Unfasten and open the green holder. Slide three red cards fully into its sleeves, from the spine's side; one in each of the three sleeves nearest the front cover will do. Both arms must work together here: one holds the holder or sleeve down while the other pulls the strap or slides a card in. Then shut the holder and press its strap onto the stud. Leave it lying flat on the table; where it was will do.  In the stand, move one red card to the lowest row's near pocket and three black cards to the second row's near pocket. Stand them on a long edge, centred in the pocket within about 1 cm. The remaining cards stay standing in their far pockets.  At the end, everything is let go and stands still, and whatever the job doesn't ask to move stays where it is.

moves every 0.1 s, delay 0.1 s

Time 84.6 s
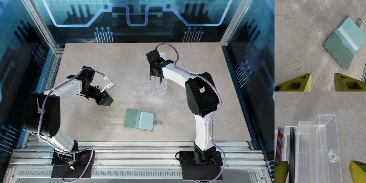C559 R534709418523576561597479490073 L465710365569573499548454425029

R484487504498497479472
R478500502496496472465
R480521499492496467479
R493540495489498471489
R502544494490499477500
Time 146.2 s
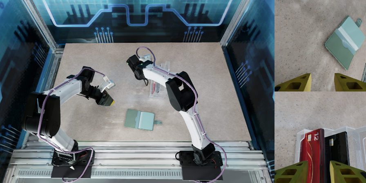C559 R523716419545567559586450492024 L465710365569573499548454425029

R502501500500500500490
R502501500500500499493
R502503500
R502506500
R502509500
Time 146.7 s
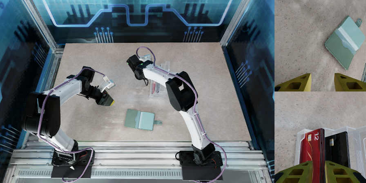C559 R523716419545567559586450492013 L465710365569573499548454425029

R502511500
R501509500
R501508500
R501507500
R501507500
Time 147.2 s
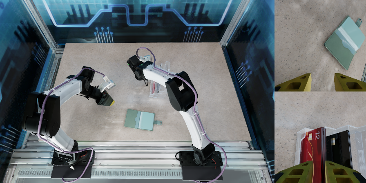C559 R523717419545567559586450492013 L465710365569573499548454425029

R501507500
R501507500
R501506500
R501505500
R501504501
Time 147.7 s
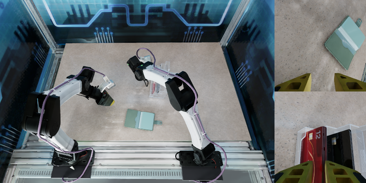C559 R523718419544567560586450492013 L465710365569573499548454425029

R501504500
R502504500
R502504500
R502504499
R502503499
R501503499
R501503499
R501503499
R501503499
